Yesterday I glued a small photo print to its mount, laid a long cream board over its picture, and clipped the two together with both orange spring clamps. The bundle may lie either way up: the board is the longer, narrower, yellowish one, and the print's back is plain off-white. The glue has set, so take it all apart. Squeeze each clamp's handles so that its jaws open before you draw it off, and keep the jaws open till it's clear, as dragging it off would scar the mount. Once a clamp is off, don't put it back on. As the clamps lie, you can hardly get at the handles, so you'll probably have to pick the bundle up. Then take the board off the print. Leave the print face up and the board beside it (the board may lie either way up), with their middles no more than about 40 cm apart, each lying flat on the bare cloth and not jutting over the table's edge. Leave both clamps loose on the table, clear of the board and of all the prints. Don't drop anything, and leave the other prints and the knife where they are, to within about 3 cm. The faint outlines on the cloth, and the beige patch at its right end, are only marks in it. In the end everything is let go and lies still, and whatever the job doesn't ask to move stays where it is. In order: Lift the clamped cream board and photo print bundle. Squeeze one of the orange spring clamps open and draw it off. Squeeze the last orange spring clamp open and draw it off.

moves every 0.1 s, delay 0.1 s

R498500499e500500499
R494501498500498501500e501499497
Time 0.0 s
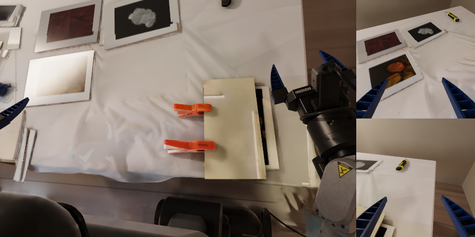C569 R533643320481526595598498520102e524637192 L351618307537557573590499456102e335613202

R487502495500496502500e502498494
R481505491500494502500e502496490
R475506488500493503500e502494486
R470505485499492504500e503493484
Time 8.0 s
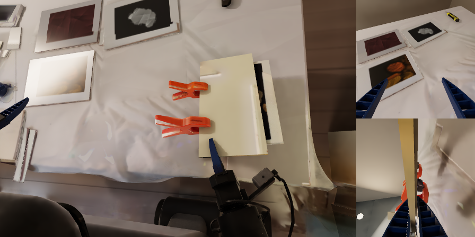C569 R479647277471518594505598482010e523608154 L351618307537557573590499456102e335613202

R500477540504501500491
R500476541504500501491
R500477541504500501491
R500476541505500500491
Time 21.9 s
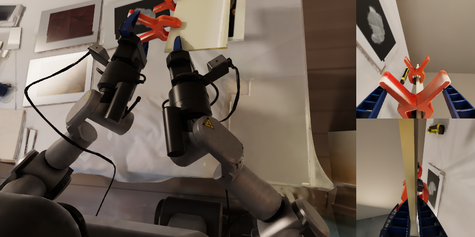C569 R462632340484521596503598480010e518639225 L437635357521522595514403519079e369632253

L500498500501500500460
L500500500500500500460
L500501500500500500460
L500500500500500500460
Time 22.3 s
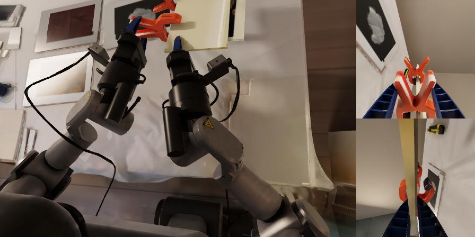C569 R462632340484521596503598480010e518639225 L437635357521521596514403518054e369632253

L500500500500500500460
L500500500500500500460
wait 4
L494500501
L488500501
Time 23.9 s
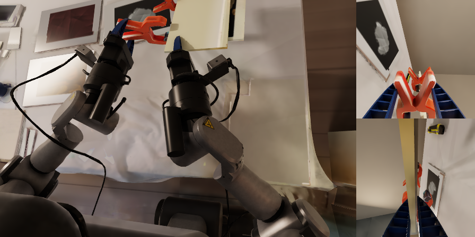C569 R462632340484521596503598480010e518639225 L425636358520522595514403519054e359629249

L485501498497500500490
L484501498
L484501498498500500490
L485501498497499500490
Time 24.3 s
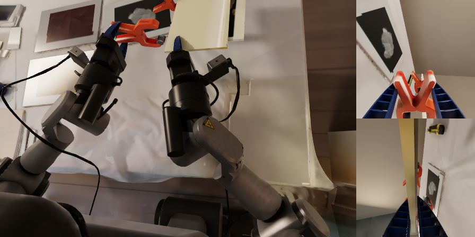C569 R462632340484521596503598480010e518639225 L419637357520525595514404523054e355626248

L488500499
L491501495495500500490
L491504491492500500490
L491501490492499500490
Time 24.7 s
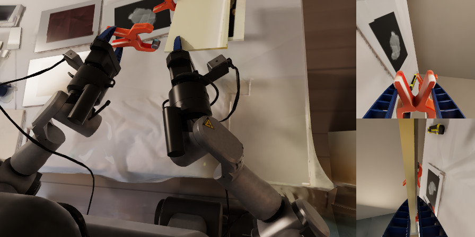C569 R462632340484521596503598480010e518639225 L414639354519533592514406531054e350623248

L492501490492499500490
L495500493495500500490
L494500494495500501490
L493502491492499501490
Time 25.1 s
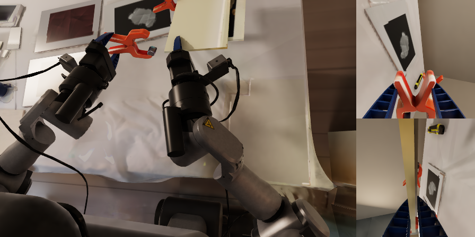C569 R462632340484521596503598480010e518639225 L412641350519543588514410541054e347619248

L492501490492499500490
L493500490493499500490
L493500493495499500490
L495500494494500500490
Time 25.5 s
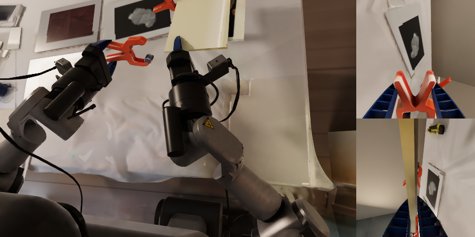C569 R462632340484521596503598480010e518639225 L409643346517552583513415551054e344615249

L493503492492500500490
L492502491492499500490
L492502490493499501490
L495501493495500500490
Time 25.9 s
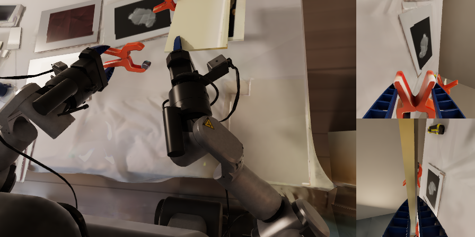C569 R462632340484521596503598480010e518639225 L406645341516562576512422561054e342612250

L495502493494500500490
L493504491493499500490
L492504491492499501490
L492504490492499500490
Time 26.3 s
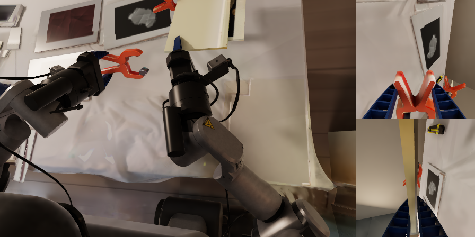C569 R462632340484521596503598480010e518639225 L404647338516569570512428568054e340609250

L494501494494499500490
L493503493494499501490
L493504492493499500490
L491505491492499500490
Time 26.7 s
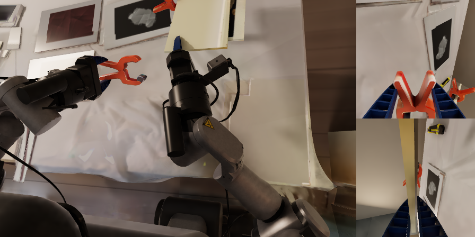C569 R462632340484521596503598480010e518639225 L401650333516577562511437577054e339606251

L491505491492499501490
L493503493494499501490
L494503494494499500490
L492504492492499500490
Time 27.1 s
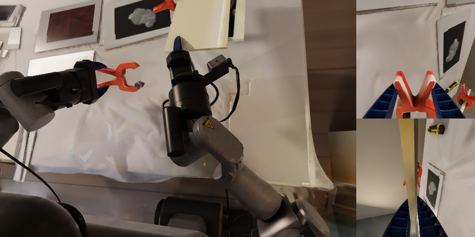C569 R462632340484521596503598480010e518639225 L399653329515583553511445583054e338604251

L491504491492499500490
L492504491492499500490
L493504493494499500490
L493503494494499500490
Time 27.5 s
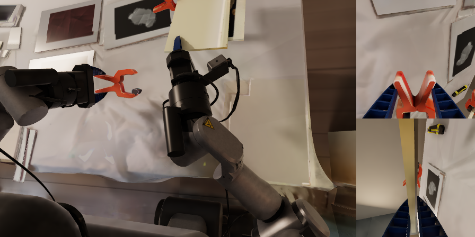C569 R462632340484521596503598480010e518639225 L396655325515589544510454588054e338603251

L493504491492499501490
L492505490492499501490
L493505491492499500490
L493505492493499500490
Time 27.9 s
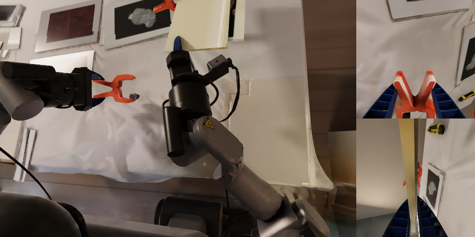C569 R462632340484521596503598480010e518639225 L394657320514593534509465593054e338602252

L493504493493499500490
L493505491492499500490
L492505491492499501490
L492505490492499501490
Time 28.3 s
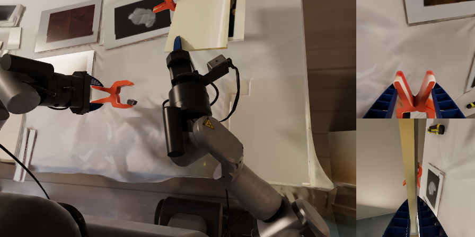C569 R462632340484521596503598480010e518639225 L391660316514597522508477597054e338601253

L494505491493499500490
L496507493495499500490
L496509494495499500490
L496510494495500500490
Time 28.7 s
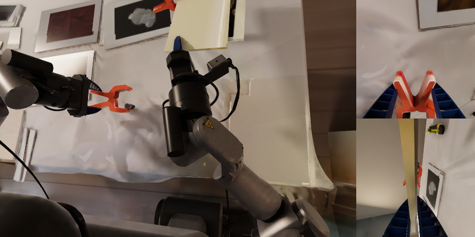C569 R462632340484521596503598480010e518639225 L389662313514598514507485599054e338601253

L496509494496500500490
L497508494496499500490
L498508494496499500490
L498506496497500500490
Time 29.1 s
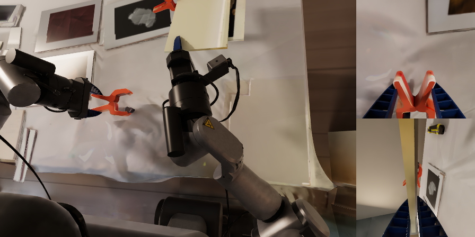C569 R462632340484521596503598480010e518639225 L387666311514599510506490599054e338602253

L499506498e499496501
L500507499e499496501
L499506499
L499505500
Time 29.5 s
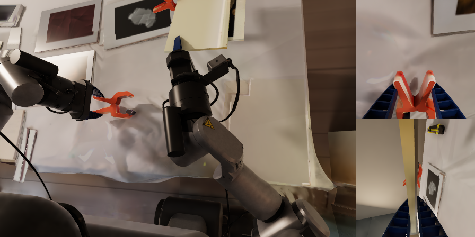C569 R462632340484521596503598480010e518639225 L388668310514599508507491599054e338601253

L499505500
L499506500
L500506499
L500506499
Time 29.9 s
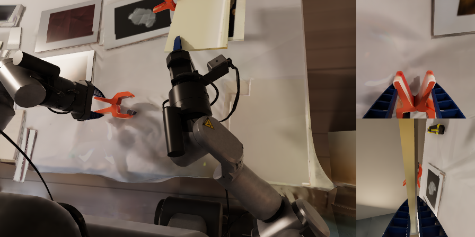C569 R462632340484521596503598480010e518639225 L387669310514599508506491599054e338602253

L500504499
L500504499
L500505500
L500506499
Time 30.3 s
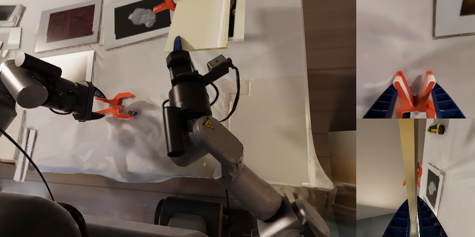C569 R462632340484521596503598480010e518639225 L387671310514599508506491599054e339603253

L500506499
L500506499
L500504499
L499502499
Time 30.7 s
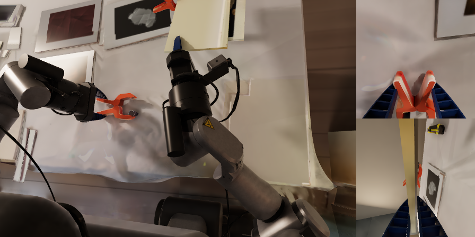C569 R462632340484521596503598480010e518639225 L387673310514599508506491599054e339603253

hold
hold
hold
L500500500499500500540
L500500500499500500540
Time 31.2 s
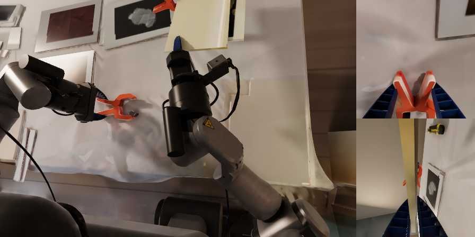C569 R462632340484521596503598480010e518639225 L387673310514599508506491599060e339603253

L501499500500500500540
L500498500500500500519
L500498500500500500506
L500498501
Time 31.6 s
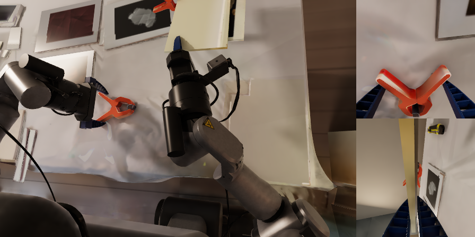C569 R462632340484521596503598480010e518639225 L387673310514599508506492599101e339602253

L502476503502500500500
L504454504503500500500
L513456517512502500500
L521471525518503500500
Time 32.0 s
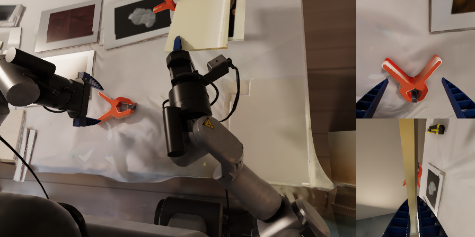C569 R462632340484521596503598480010e518639225 L389660313513598515507484599101e338600254

L525479524519503499500
L525479524519503499500
L525479524519503499500
L526479523519503499500
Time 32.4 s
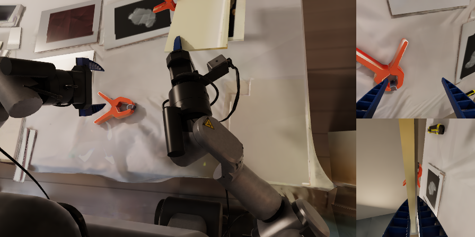C569 R462632340484521596503598480010e518639225 L398652324514590541510458590101e339600255

L526480523519503500500
L526480523519503500500
L526480522518503499500
L526480522518503499500
